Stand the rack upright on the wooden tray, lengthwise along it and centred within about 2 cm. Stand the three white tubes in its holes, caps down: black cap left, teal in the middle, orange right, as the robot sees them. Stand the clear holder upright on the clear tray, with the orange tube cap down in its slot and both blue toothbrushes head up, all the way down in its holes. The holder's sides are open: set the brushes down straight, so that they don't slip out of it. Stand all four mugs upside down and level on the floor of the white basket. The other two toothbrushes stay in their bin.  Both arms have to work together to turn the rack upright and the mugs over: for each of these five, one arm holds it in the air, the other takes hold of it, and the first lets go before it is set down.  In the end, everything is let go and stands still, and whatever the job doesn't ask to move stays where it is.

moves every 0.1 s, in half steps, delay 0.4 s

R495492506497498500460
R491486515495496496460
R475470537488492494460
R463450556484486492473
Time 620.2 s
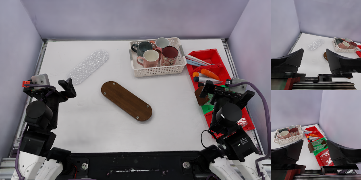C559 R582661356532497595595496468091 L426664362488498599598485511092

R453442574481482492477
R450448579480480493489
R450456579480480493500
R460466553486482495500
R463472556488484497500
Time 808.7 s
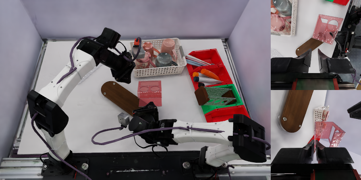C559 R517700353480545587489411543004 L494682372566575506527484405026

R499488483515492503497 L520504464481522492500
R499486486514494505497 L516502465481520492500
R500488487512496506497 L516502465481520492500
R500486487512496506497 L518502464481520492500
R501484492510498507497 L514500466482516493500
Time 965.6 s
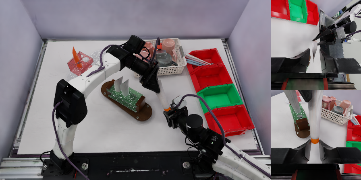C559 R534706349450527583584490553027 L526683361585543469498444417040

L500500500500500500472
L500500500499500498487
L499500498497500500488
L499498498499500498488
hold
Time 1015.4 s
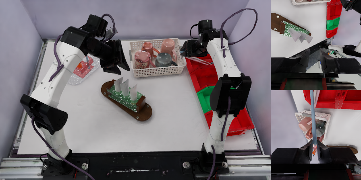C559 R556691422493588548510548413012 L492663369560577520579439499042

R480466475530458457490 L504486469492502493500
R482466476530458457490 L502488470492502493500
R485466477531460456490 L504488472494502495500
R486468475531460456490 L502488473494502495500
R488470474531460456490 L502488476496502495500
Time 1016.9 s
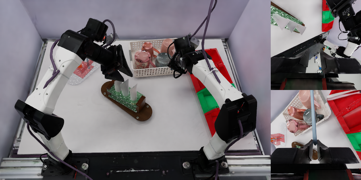C559 R542691398503574568591526468012 L494659360565575513575434505042

R500468477531468456490 L501504504
R487476467531470456490 L501504504
R475482458530470457490 L501504504
R465488448528474461490 L501504504
R460488445528478464490 L501504504
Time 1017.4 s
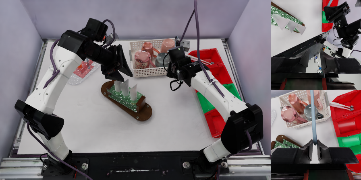C559 R541692390504567575600502493012 L494659360565575513575434505042

R465488451528484471490 L501504504
R468490449528488474490 L501504504
R471490446527490476490 L501504504
R472490441529490478490 L501502504
R474488437530488480490
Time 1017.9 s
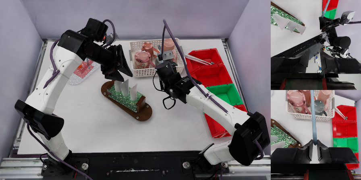C559 R533694377501560580596477516012 L494659360565575513575434505042

R482486441532490483490
R489484450532494486490
R497482467528498491490
R502480476526500495490
R504482479523502497490
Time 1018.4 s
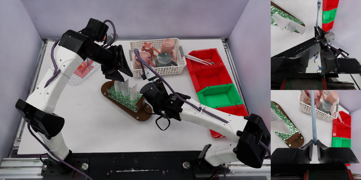C559 R525697363498553585587459528012 L494659360565575512575434505042

R504482479522502499490
R504482482520502500490
R507486487520502500490
R510488490518504501490
R509488488517502502490
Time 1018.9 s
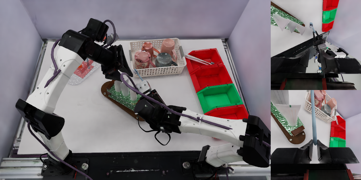C559 R522697356495545589581450530012 L495659360565575512575434505042

R506484488517502502490
R506486488515502503490
R508486494514504505490
R512488499512506506490
R514488502512506506490
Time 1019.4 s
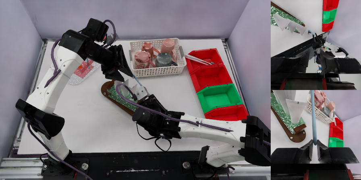C559 R521697352494542591578446530012 L494659361565575513575434505042

R512488503512506506490
R512490503510506507490
R510488503510506507490
R507488502509504505490
R502490503506504505490
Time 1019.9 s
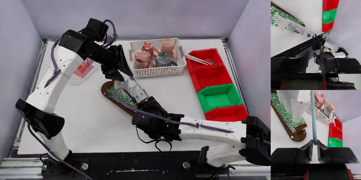C559 R521697351494540591578444530012 L494659361565575513575434505042

R501496502
hold
hold
hold
hold
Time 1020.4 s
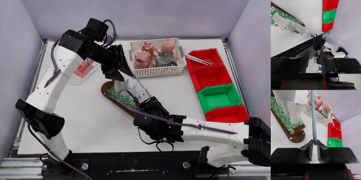C559 R522695352495535593580445525012 L494659361565575513575434505042

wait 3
L502504503496502498500
L503508508495504496500
L511522517489508496500
L517534522484512492500
L525542523484512492500
L525542516485512491500
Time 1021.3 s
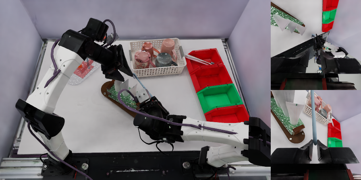C559 R522695352495535594580446525012 L495659361565575513575434505042

L523528510491510489500
L521520501495508491500
L520522497495508494500
L521526494495506496500
L521526494495506496500
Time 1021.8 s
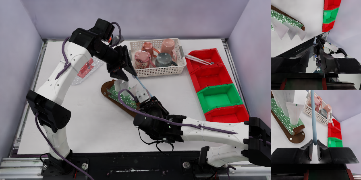C559 R522695352495535594580446525012 L498666366566575505574433507042

L521528491492504496500
L515522491492504496500
L514522492493502498500
L515520491493502498500
L514518489493504498500
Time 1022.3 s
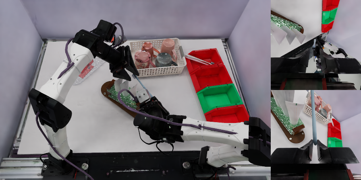C559 R523695352495535593580445525012 L501668367568573505573432505042

L511514489493504498500
L505512491493502498500
L505512491493502498500
L504512489492502499500
L503512488492502499500
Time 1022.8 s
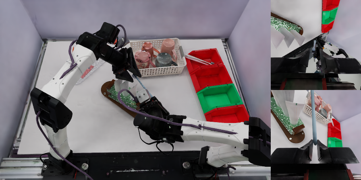C559 R523695352495535593580445525012 L503670367569572505572431505042

L503508488492502499500
L503506490494502499500
L502500493
hold
hold
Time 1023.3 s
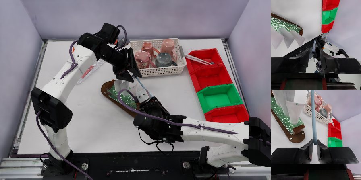C559 R523695352495536593580445525012 L503671367569573503572431506042

hold
hold
L497500500500500500460
L497500500500500500460
L499500498500500500470
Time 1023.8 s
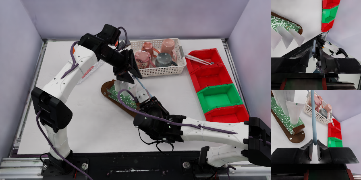C559 R523695352495536593580445525012 L504671366569572502572431506042

L500498500500500500488
L500498500500500500488
L500498500500500500488
hold
hold
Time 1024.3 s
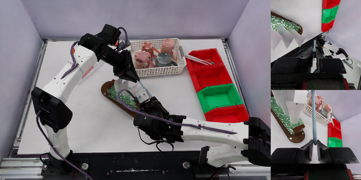C559 R523695352495536593580445525012 L504672366569572502572431506013

hold
hold
R498498501500500500514
R498498501500500500512
R498498501500500500511
L500498500500500500489
L498498501500500500489
L501498502500500500489
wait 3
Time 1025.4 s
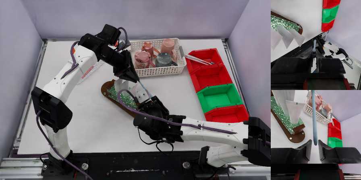C559 R523695352495536593580445525024 L504672366569572502572431506011

hold
hold
hold
hold
hold
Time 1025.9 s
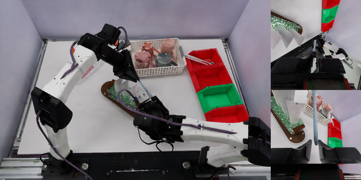C559 R523695352495536593580445525024 L504671366569572502572431506011

hold
hold
hold
hold
R500498493 L499498498
R502496486 L497498500
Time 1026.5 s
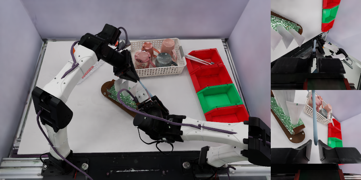C559 R522695352495536593580445525024 L504672366569572502572431506011

R502492470 L497500500
R504488456
R511480456500504500500
R520476460497506500500
R535474486490514497500 L501498504
R549474511484518495500 L501498504
R566472533474522495500 L510496497
R578476546464522495500 L518492491
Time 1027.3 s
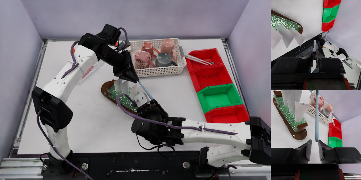C559 R520692345491538592580447529024 L504672365569573501573432507011

R566486533466514496500 L517494489
R565490523463508501500 L533488474504500502490
R570494519460504503500 L546482462505498504490
R564494514464504505500 L544482461505498504490
R569490515464504512500 L549472455510494503490
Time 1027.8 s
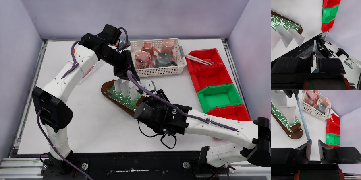C559 R530685352505549587584452523024 L505671365569572501572431507011

R567494509465500517500 L545464457514490502490
R562496505466498518500 L542460460517490502490
R569486505471498525500 L529460475521488504490
R563480500473494531500 L513466497525486506490
R552482495478492530500 L501472517526484505490
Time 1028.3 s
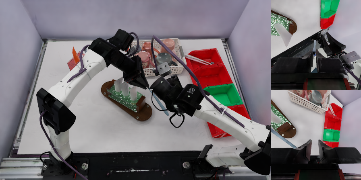C559 R542682357507566575588461526024 L515671357568573498573432505011

R552472493486490534500 L477474545535484509490
R546468487491486535500 L457474569541484511490
R535470486494486532500 L454474568541486511490
R523468487499486528500 L441476578542486515490
R506474485501484522500 L429480582545488519490
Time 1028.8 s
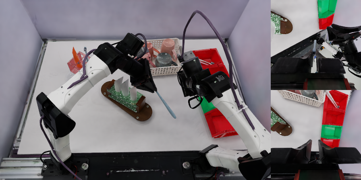C559 R557679361503576565595477522024 L520668352566575505575434501011

R502478486501484522500 L425478586546488520490
R500482487502488516500 L416482585544488524490
R498484491504490512500 L412480583544490527490
R491488492505490509500 L411476581542490528490
R490492493503492508500 L406478578540490532490
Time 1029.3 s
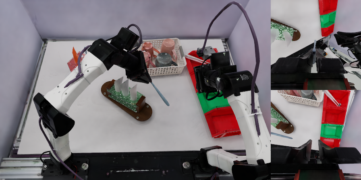C559 R566673360490577563597493524024 L513667365560576524579439494011

R492492493502494506500 L400484574537488535490
R492492493504496505500 L398490571534488537490
R495492494504496505500 L422496553526490530490
R495494496504496505500 L419494549524490532490
R496494495 L415490550524490535490
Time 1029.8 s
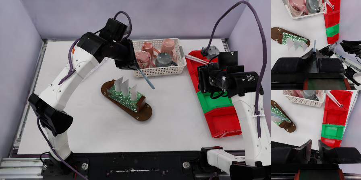C559 R566672359485576563596497527024 L501664378550575543586451487011

R496498498 L400486557526488538490
L414486549522488531490
L411496545518488534490
L407496544516490533490
L395494548518488537490
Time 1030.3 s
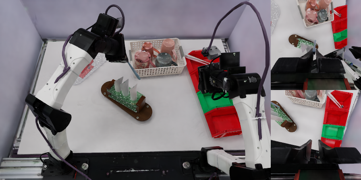C559 R566671359483575564596498528024 L489663387538575554592465484011

L410494541516490531490
L408500535512490529490
L406500532511492527490
L393500535511492527490
L408500528510492523490
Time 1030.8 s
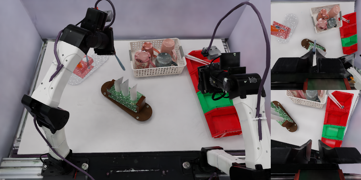C559 R565671358482575564596499529024 L475662395525574563597479487011

L407500521510494520490
L408498515512496516490
L395498515513496513490
L411488513513496510490
L417486511515500509490
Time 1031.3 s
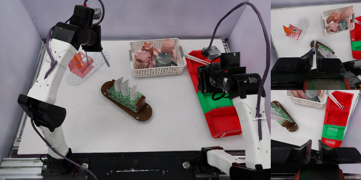C559 R565671358482575564596499529024 L461664400516575564599489489011

L421492505513502507490
L421498503512502509490
L420496504512500509490
R501500502 L432492507513500507490
L455490504510502507490
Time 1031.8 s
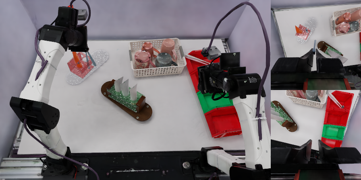C559 R565671358482575564596499529024 L446668402511575565599493491011

L461494512509500508490
L466494518509498508490
L471496518509496508490
L467502520506494508490
L470508520505494509490
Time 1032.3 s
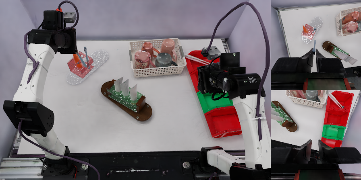C559 R565671359482575564596499529024 L434670402509574566600494492011

R503500500 L467512520502492509490
L467516523500492510490
L467518523500492510490
L467516523501492512490
L466508521503492510490
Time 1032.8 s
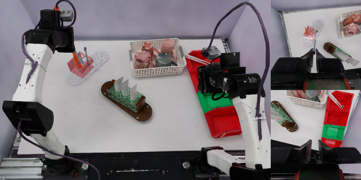C559 R565671359482575564596499529024 L432669404509572568600495492011

L466504518505492509490
L469504516503492510490
L474504515503492510490
L477502513503494510490
L477502513505494509490
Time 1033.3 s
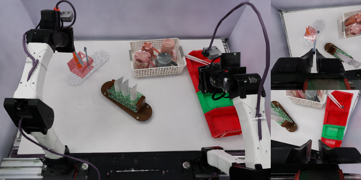C559 R566671359482575564596498528024 L431671406508573567600496493011

L479500511505494509490
L481502512503496508490
L485504507499496506490
L490506503
L496504501
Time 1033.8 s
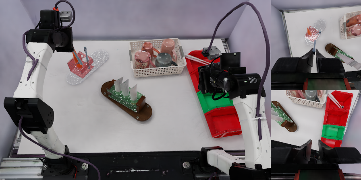C559 R566671359482575564596498528024 L429671407505573568600497495011

hold
L502494496
L502492496
L502492496
L502494496
